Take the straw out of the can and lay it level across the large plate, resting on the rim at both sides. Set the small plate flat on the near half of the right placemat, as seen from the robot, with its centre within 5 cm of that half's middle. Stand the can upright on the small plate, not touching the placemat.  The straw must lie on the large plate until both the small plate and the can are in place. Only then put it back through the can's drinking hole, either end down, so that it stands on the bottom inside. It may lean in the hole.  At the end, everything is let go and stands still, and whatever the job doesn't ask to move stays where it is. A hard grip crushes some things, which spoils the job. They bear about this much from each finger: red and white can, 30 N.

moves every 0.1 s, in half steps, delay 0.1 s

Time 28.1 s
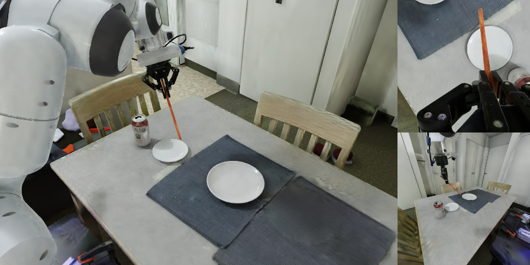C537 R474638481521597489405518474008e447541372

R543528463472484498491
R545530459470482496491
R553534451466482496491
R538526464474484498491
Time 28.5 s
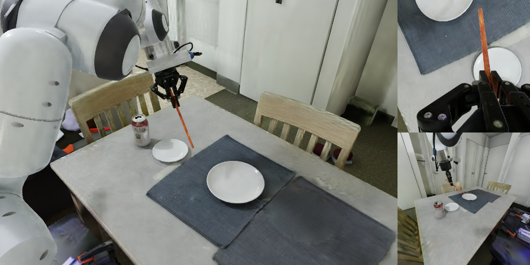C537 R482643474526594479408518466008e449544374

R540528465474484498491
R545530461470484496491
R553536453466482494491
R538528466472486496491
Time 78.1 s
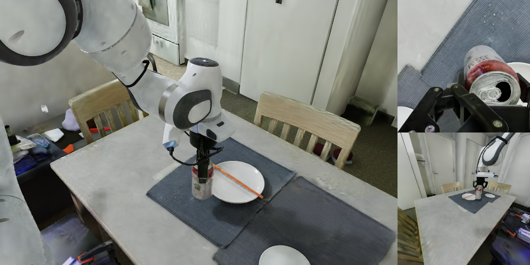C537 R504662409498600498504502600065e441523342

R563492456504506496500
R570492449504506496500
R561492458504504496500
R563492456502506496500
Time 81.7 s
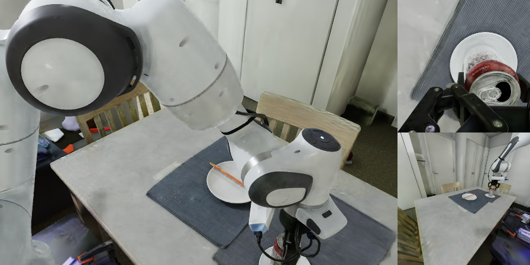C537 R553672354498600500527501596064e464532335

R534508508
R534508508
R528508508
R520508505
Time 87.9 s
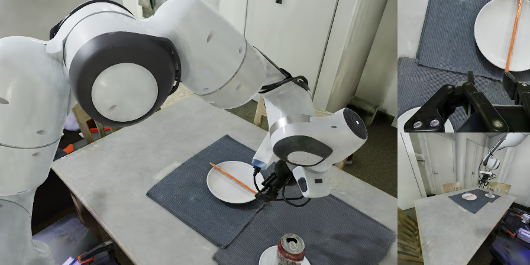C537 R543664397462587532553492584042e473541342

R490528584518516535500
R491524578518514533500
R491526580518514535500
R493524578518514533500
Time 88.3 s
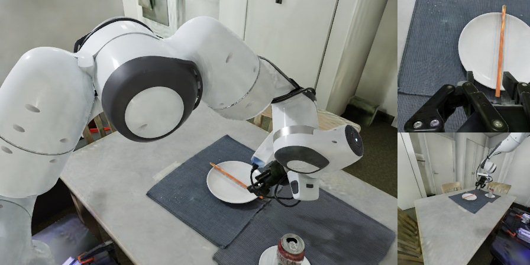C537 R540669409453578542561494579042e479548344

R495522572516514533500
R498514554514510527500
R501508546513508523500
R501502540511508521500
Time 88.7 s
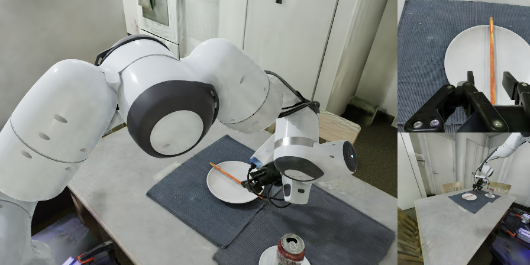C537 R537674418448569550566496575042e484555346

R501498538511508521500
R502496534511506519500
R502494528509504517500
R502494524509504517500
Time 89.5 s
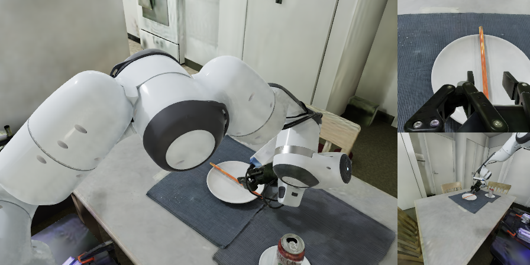C537 R536678425445562556571499571042e488561347

R505488510505500510500
R505484508505500510500
R506484506505500510500
R506484504505500508500
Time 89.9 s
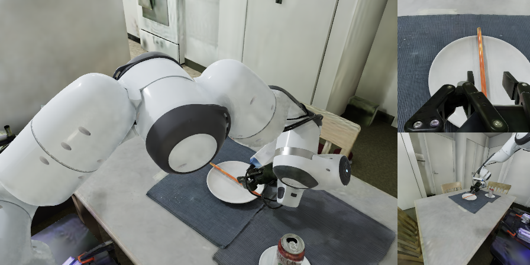C537 R536679427445561557571499570042e488563347

R506484504505500508500
R506488504503500508500
R504492502
hold
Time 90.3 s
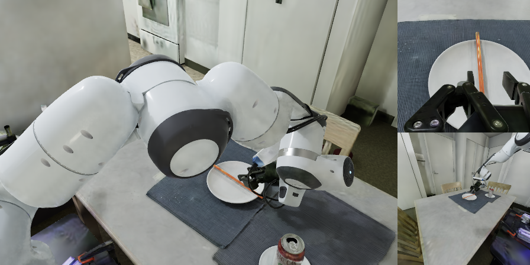C537 R536677427443558558571500570042e489564346

hold
hold
hold
hold
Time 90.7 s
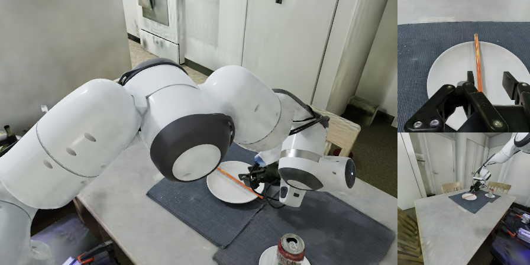C537 R537676428442556559571500570042e490565346

R498502496
R498502496
R498502496
R498502496
R498502496
R498502496
R498502496
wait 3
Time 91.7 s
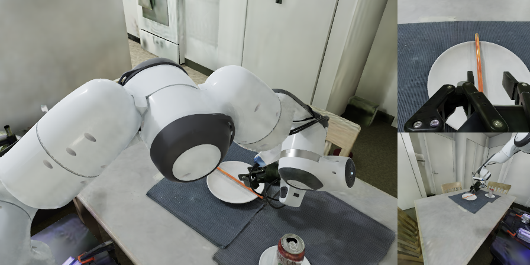C537 R536677427442557558571500570042e490565346

hold
R498518498
R498534498
R498542498
R500550498
R504548500
R508546503
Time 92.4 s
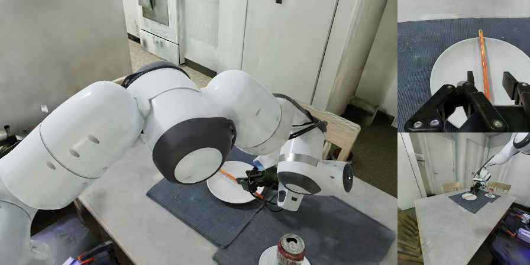C537 R535680426441556558571503570042e491567346

R512540505503500492500
R514536507503500492500
R514534507503500492500
R514534507503500492500
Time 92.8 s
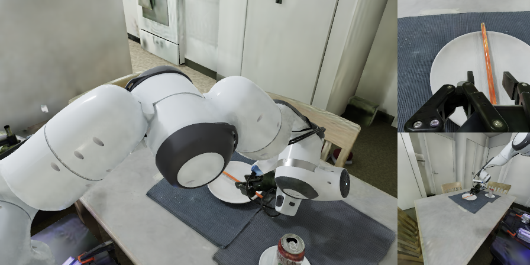C537 R534684426441556558571504570042e491569346

R514534505505500492500
R514528505505500492500
R516522505505500492500
R516518507504500494500
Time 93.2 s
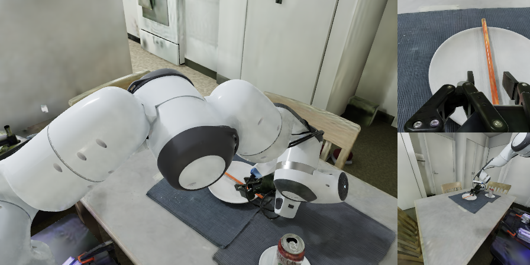C537 R534687426441556558571503570042e492570346

R516514507504500494500
R514514507504500494500
R514514507504500494500
R512512507502500494500
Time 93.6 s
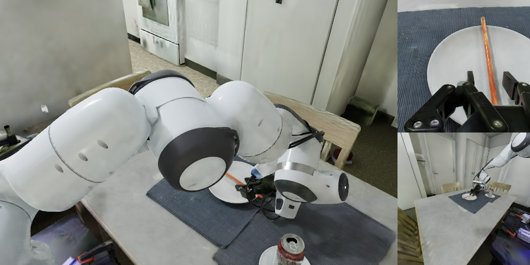C537 R535688426441557558571502570042e492571347

R508510507
R504504506
R502500504
hold
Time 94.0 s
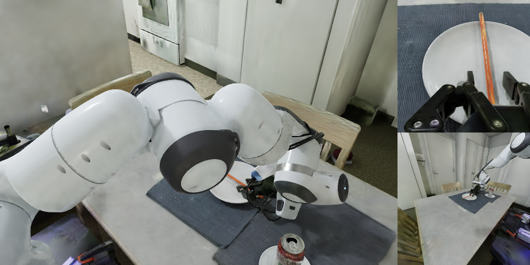C537 R536689426442558558571500570042e492572347

hold
hold
hold
R500498500502502500460
R500498500502502500460
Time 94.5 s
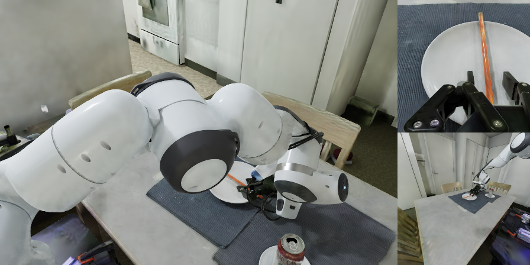C537 R536689427442558558571500570040e492572347

R498498500502502500461
R498498500500500502470
R496498498500500502480
R496498498500500502490
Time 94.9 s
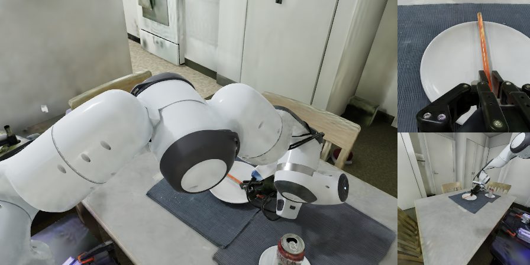C537 R536689427443557558571500570009e492572347

R496498498500500502492
R496498498500500502492
R496498500500500502492
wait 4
R496466498
R498434498
R504400476493496487492
R509376455485494477492
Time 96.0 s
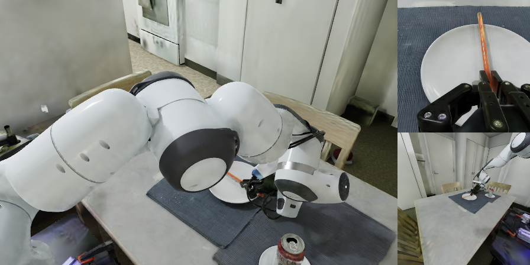C537 R537686427443557559571499570008e491570347

R511380429476490464492
R510396410469486456492
R508416404465486452492
R504430404463486449492
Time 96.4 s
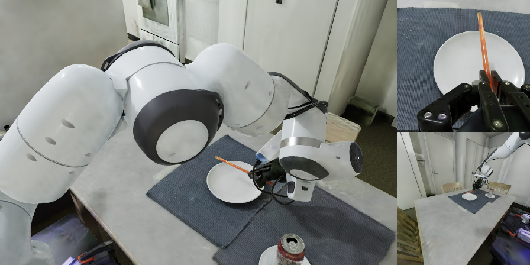C537 R541670420450569552568494573008e484555345

R506436406463484449492
R506438406465484450492
R510434406465484448492
R512432407467486448492
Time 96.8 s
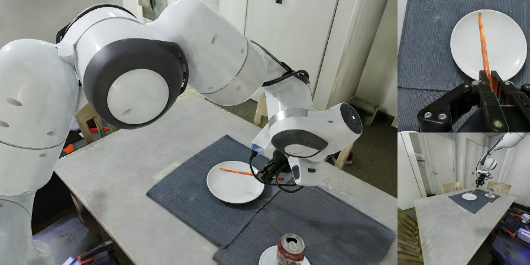C537 R544660407465586537560491579008e472541344

R514430409467486448492
R514428409467486448492
R514426411469486448492
R514426415469486448492
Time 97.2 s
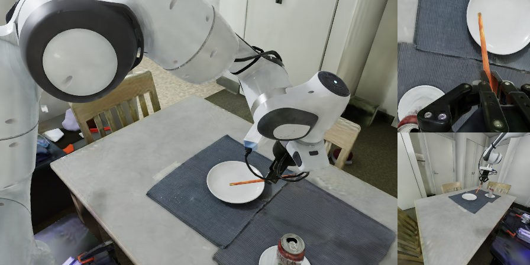C537 R548651394485596522552489585008e460531340

R514424415469486448492
R515424419471484448492
R515424421471484448492
R515422423473484448492
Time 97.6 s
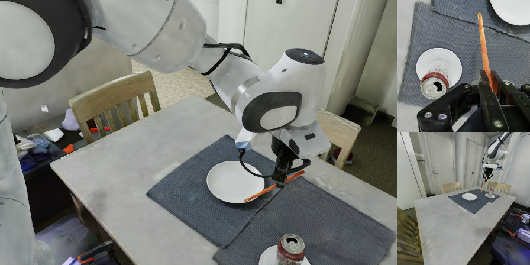C537 R552641381507600506544492589008e448524335

R517422425473484448492
R517420427473482448492
R517420429475482448492
R517420431475480448492
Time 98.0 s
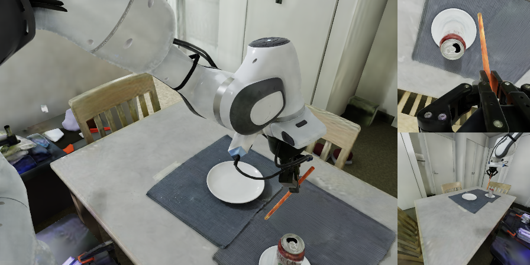C537 R556632368530595492536496593008e438520329

R511444449483484459492
R506466468488486469492
R503484484493490480492
R507494492495490482492
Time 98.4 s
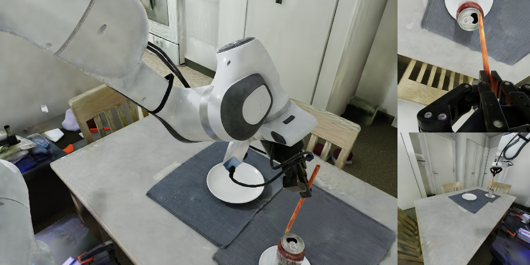C537 R557625359547587485531500595008e431519324

R508496497495490484492
R508494499495490486492
R508492505497492488492
R507488509499492490492
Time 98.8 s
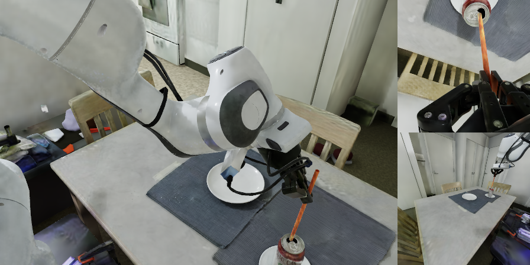C537 R558626356551584483530501596008e431518323

R507486513501492492492
R507486513501492492492
R505486512501492492492
R505486512501492492492
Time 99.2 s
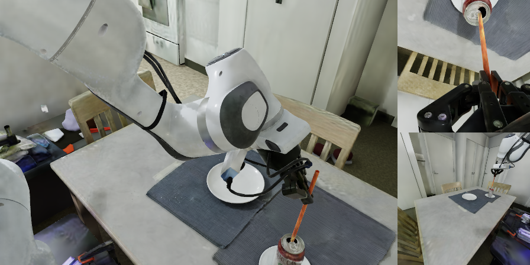C537 R558626356553583483529501596008e431518323

R503490510500494494492
R500492506
R500496504
hold
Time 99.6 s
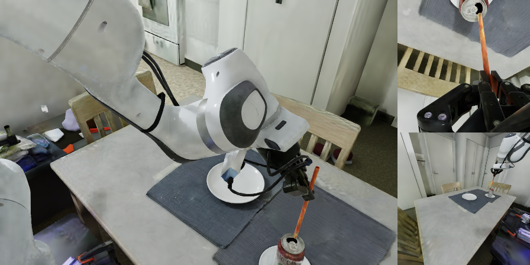C537 R558625358555582485526500596008e430518323

hold
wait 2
R496504500
R492508501
R490512501
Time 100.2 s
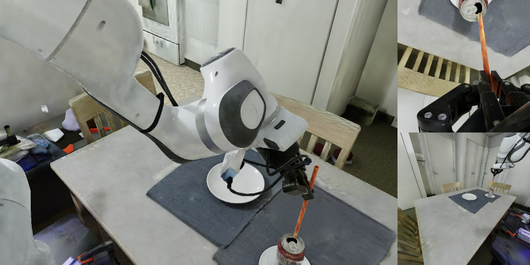C537 R558625358556582485526500597008e430518323

R492514501
R494516500
R498512500
R500510500
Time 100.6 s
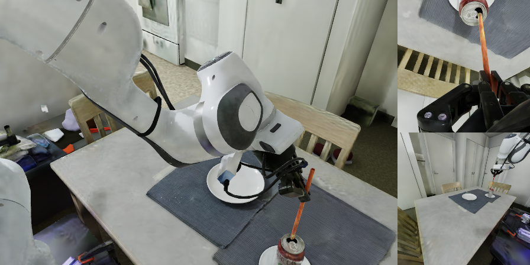C537 R557627358556582485526500597008e430518323

R502506500
R504504502
R504504502
R504504502
R504504500
R504504500
R504504500
R504502502
R504502502
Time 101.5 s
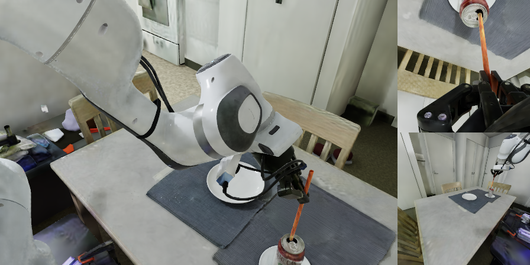C537 R556627358556582485526500597008e430518323

R504500502
R504498500
R504498500
R504498500
R506498500
R504498500
hold
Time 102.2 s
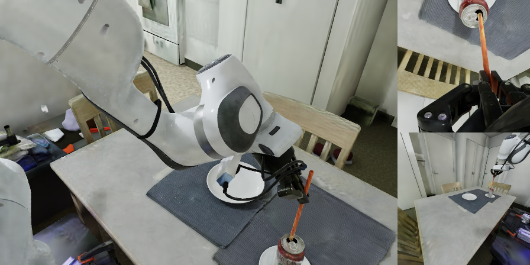C537 R557628358556582485526500597008e430518324

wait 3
R500504500
R500508500
R500512500
R500516500
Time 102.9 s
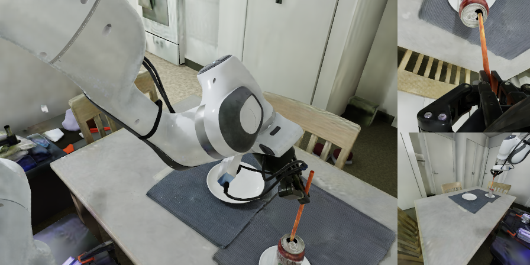C537 R557628358556582485526500597008e431518324

R500520500
R500520500
R500518500
R500518502
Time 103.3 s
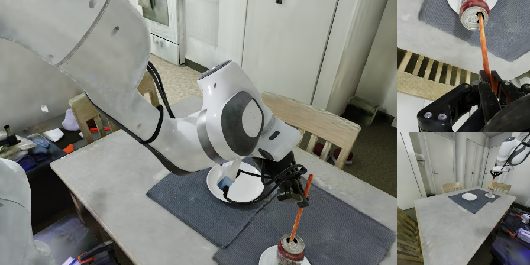C537 R557631358555582485526500597008e433519324

R502518502
R502516502
R502518502
R502518502
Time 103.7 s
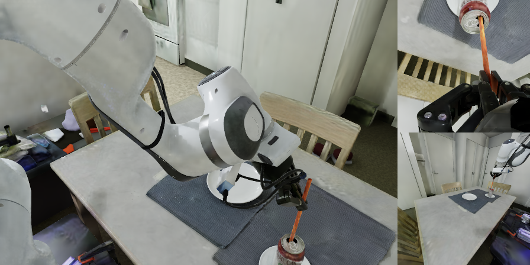C537 R557634358555582485526500597008e435519325

R502516502
R502518502
R502518500
R502516500
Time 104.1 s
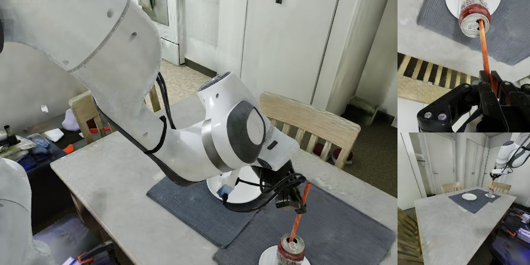C537 R557636358555582485526500597008e436519326

R502516500
R502516502
R502516502
R502516502
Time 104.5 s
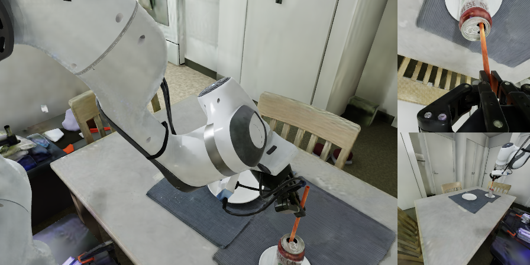C537 R557639358555582485526500597008e438520326

R502518502
R502516502
R502516502
R502516500
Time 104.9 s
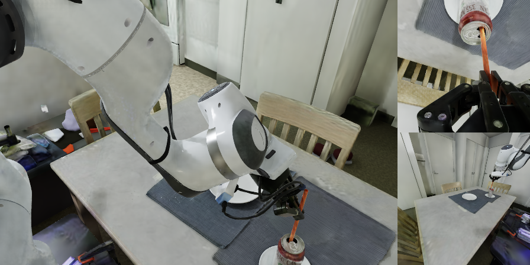C537 R557642358555582485526500597008e440520327

R502516500
R502516500
R502518500
R502516500
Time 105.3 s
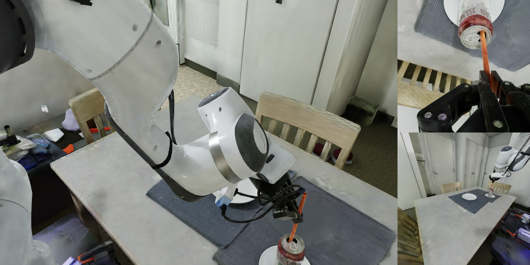C537 R557644358555582485526500597008e442521328

R504516500
R504516500
R504514500
R502516500
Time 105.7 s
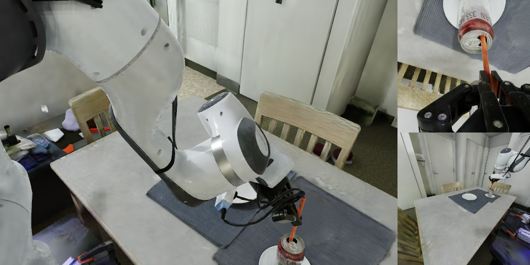C537 R557647358555582485526500597008e444522329

R502516500
R502516500
R504516500
R504516500
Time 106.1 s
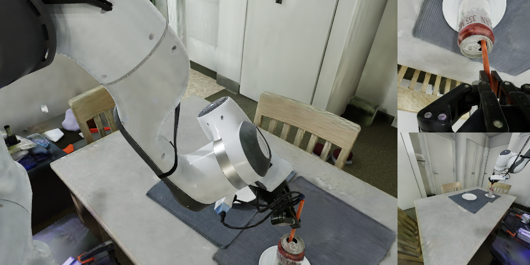C537 R556650358555582485526500597008e446522329

R504516498
R504516498
R504516498
R504514498
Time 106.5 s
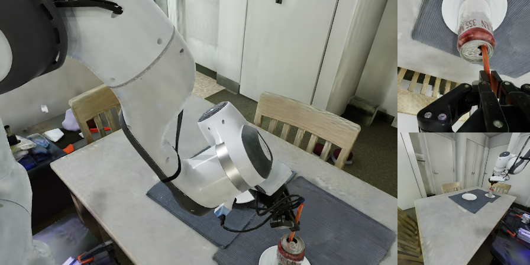C537 R556653358555582485526500597008e448523330

R504514500
R504514500
R502512500
R502510500
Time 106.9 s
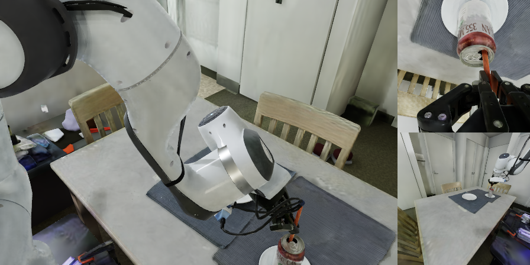C537 R557655358555582485526500597008e450524331

R502506498
R500500500
hold
hold
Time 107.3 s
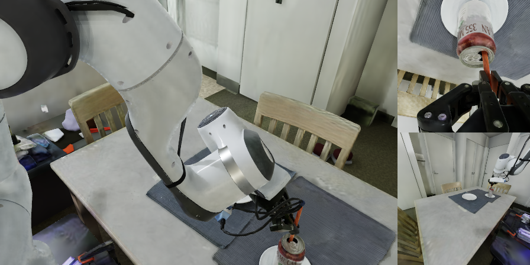C537 R557655358556582485526500597008e450524331

hold
R500500500500500500537
R500500500500500500537
R500500500500500500536
R500500502500500500527
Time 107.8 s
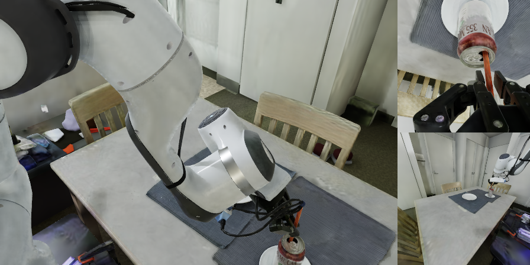C537 R557655358556582485526500596023e450524331

R500498504500500500518
R500498504500500500509
hold
hold
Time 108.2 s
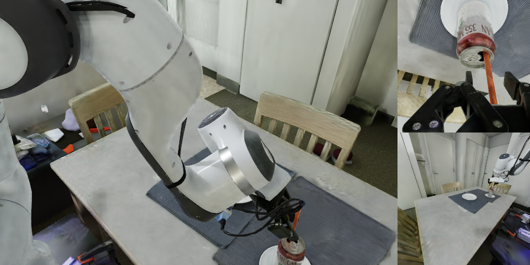C537 R557655358556582485526500597045e450524331

hold
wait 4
R476476504500500500525
R451454511498500500525
R419422519498498500522
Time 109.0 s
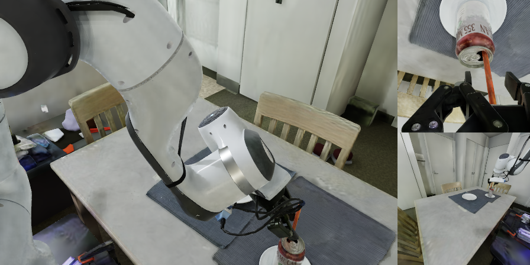C537 R557655359556582486527499596052e449524331

R389398519496498500513
R375388512494500498500
R367388503492500497500
R396420489490500499500
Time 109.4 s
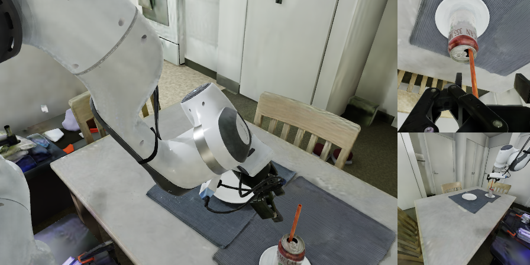C537 R547643366556582488526496596070e436520327

R427454479490500499500
R454480473492500501500
R472498474492500501500
R480502477492500501500
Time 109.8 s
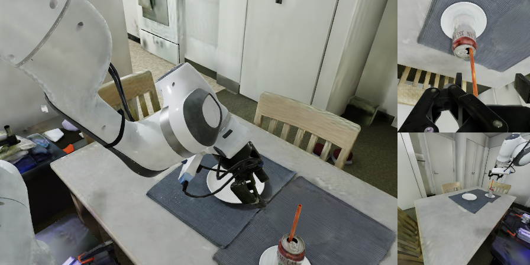C537 R538635367556582488526496596070e423518321

R483500479492500501500
R487498483494500500500
R491494489
R494494494
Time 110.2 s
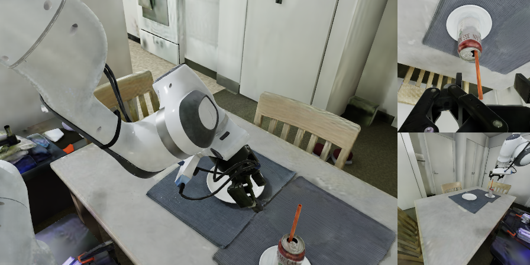C537 R536635364556582486526499596070e421518320

R498496496
hold
hold
R504502502
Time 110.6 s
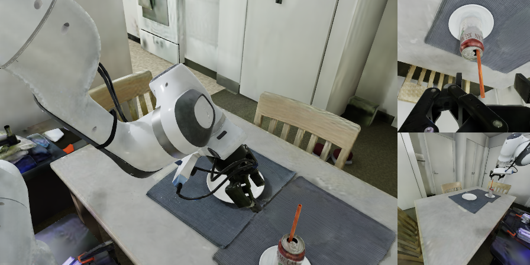C537 R535635364556581485526500596070e420518320

R504502502
R504502502
R504502502
R504502502
R504502502
R504502502
R504502502
R504502502
R504502502
R504502502
R504500502
R504500502
R504498502
R504498502
R502500502
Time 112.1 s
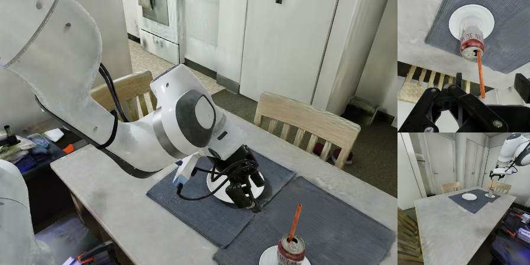C537 R535635364556581485526500596070e420518320

hold
hold
hold
hold
